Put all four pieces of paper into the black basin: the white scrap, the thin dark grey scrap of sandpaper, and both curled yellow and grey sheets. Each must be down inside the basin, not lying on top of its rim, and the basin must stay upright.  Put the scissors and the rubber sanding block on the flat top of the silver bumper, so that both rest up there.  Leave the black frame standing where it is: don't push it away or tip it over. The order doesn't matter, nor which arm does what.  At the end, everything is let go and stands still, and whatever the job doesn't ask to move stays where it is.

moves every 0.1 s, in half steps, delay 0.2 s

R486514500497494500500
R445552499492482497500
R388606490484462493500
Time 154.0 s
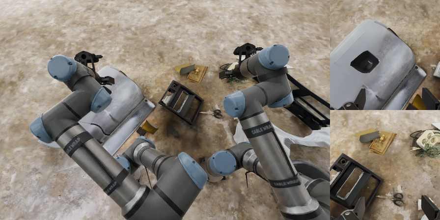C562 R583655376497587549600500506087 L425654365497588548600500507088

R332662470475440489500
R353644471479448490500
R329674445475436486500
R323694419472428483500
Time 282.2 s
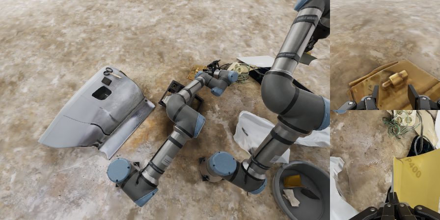C562 R686654414499600500557500582002 L575747467451557566581501559050

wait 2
R509500489500502500498
R537504458500512500498
R578510403500528500498
R623514335501546499498
R660522261501566499498
R633518294501556499498
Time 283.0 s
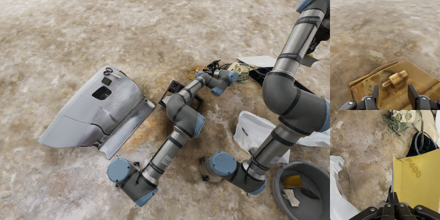C562 R692655407499600500563501578002 L575747467451557566581501559050

R642528237500570500498
R601522298500552500498
R609534230500568500498
R578526289500552500498
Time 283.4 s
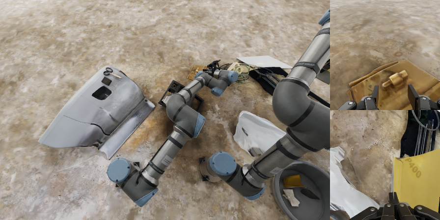C562 R710658380500600500581500559002 L575747467451557566581501559050

R580540212501570499498
R554530274501554499498
R547546196501574499498
R529536262500558500498
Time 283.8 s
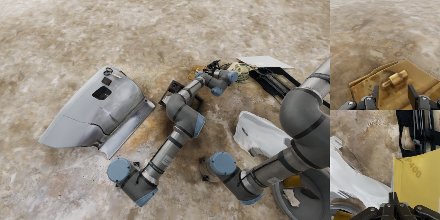C562 R720663350500600500593500537002 L575747467451557566581501559050

R510552190500576500498
R499540261500558500498
R472558197500574500498
R471544269500556500498
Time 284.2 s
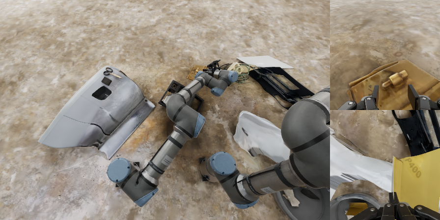C562 R724668317500600500600500510002 L575747467451557566581501559050

R440560216500572500498
R447546285500554500498
R414562244500568500498
R428546309500552500498
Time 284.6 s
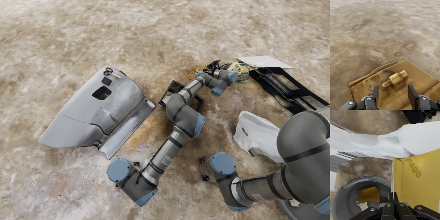C562 R720675286500600500599500483002 L575747467451557566581501559050

R400560281500562500498
R376566274501566499498
R394554320500554497498
R384556327499554499498
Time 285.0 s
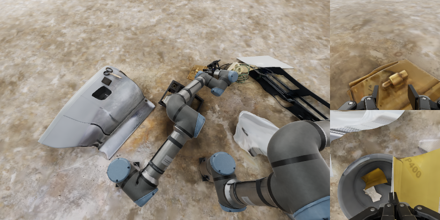C562 R710682260500600500591501459002 L575747467451557566581501559050

R390550356499548499498
R408540385500540500498
R432528421500528500498
R458516452500518500498
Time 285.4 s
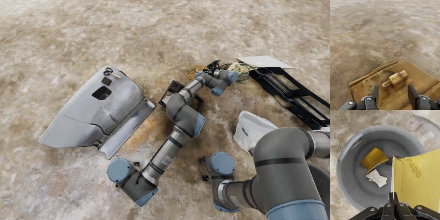C562 R697688240500600500580500440002 L575747467451557566581501559050

R477508475500510500498
R489502489
R494500494
R497498497
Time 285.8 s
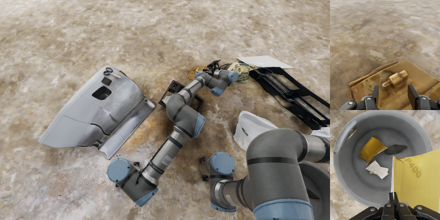C562 R692691234500600500576500435002 L575747467451557566581501559050

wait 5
R504514501
R516550501
R528602503
R538662507
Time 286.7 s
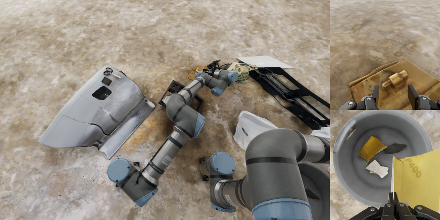C562 R692691234500600500575500434002 L575747467451557566581501559050

R538710510500498500498
R528744514
R511756517
R494746517
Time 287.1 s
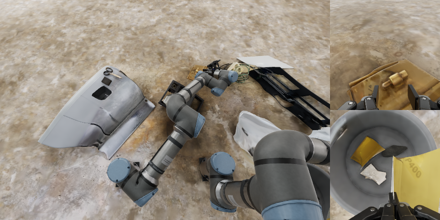C562 R696711234500600500576500434002 L575747467451557566581501559050

R480714517
R477664514
R482608510
R487564507
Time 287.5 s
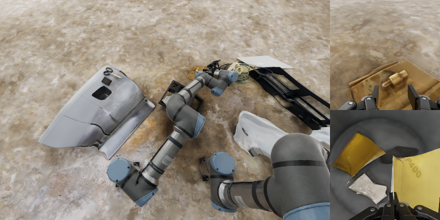C562 R696739236501600500576500435002 L575747467451557566581501559050

R493534504
R496518501
R499510501
R499506501
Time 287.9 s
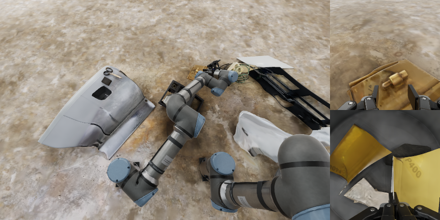C562 R694746237501600500576500435002 L575747467451557566581501559050

hold
hold
hold
hold
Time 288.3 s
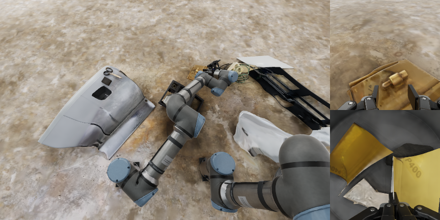C562 R694747237500600500576500435002 L575747467451557566581501559050

R501498499500498500540
R501498499500498500540
R501498499500498500540
R501498499500500500540
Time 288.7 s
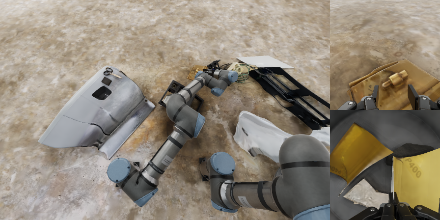C562 R694747237500600500576500435002 L575747467451557566581501559050

R500498500500500500539
R500498500500500500523
R500500500500500500511
R500500500500500500511
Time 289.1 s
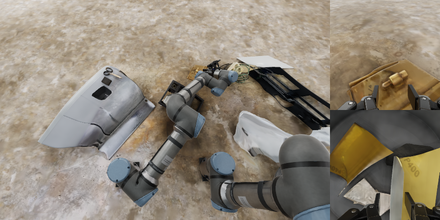C562 R694747237500600500576500435042 L575747467451557566581501559050

hold
hold
hold
hold
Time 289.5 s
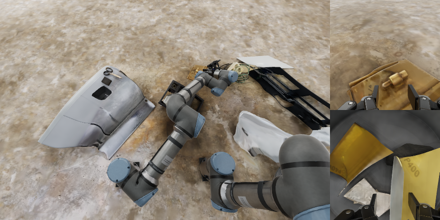C562 R694747237500600500576500435053 L575747467451557566581501559050

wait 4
R500488500
R500476500
R500464500500500500511
R500456500500500500511
R500452500500500500511
R500462500500500500511
R500474500
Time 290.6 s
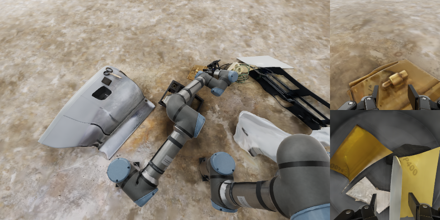C562 R694743237500600500576500435060 L575747467451557566581500559050

R500484500
R500492500
R500496500
hold
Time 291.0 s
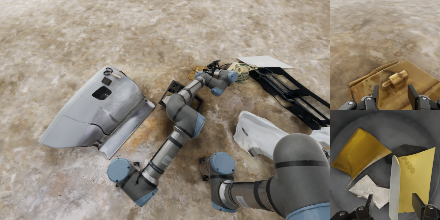C562 R694740237500600500576500435064 L575747467451557566581500559050

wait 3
R503484500
R510436499
R513372499
R507314499
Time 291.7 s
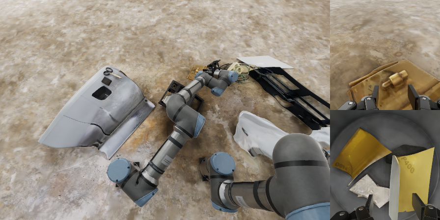C562 R694738237500600500576500435064 L575747467451557566581500559050

R497288500
R490308501
R487360501
R490412501
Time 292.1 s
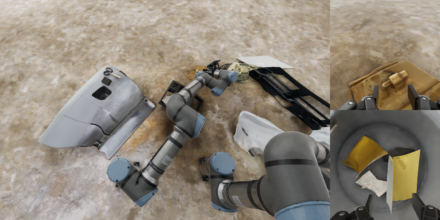C562 R696717237500600500576500435064 L575747467451557566581500559050

R493454501
R497478500
R497490500
R500494500
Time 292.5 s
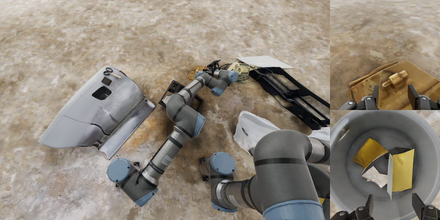C562 R694707237500600500576500435064 L575747467451557566581501559050

hold
hold
hold
hold
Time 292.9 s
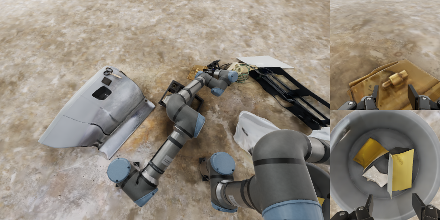C562 R694706237500600500576500435064 L575747467451557566581501559050

hold
hold
hold
hold
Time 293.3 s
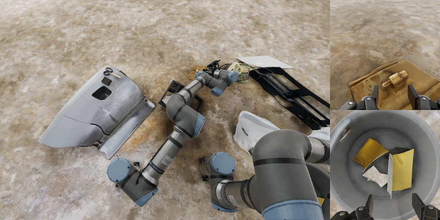C562 R694706237500600500576500435064 L575747467451557566581501559050

hold
hold
hold
hold
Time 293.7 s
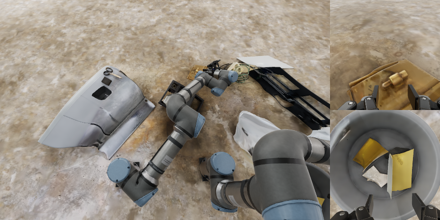C562 R695706237500600500576500435064 L575747467451557566581501559050

hold
hold
hold
hold
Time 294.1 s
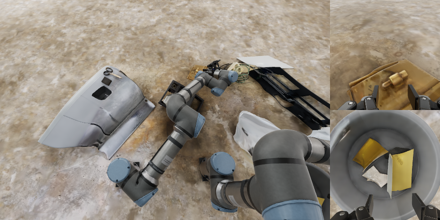C562 R695706237500600500576500435064 L575747467451557566581501559050

done
